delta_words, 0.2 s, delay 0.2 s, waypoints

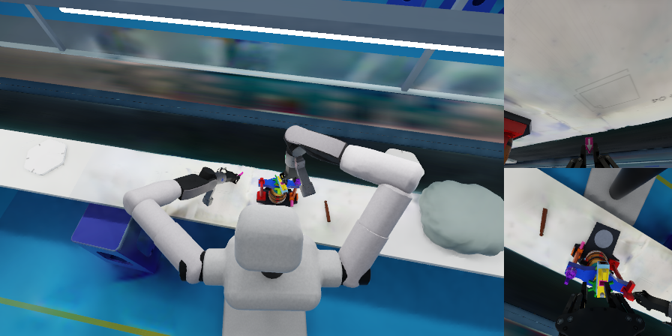R 132 996 473, 1 100 -5, -95 0 -30, 28. L -106 1235 617, 46 76 45, -74 5 67, 11. Camera 1297, -2 88 47, 100 2 0

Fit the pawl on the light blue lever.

R right 136 down 100 near 13 tipnear 4 cw 10 tipright 1 open 6 L up 112 near 25 tipnear 17 ccw 23 tipright 16 close 11
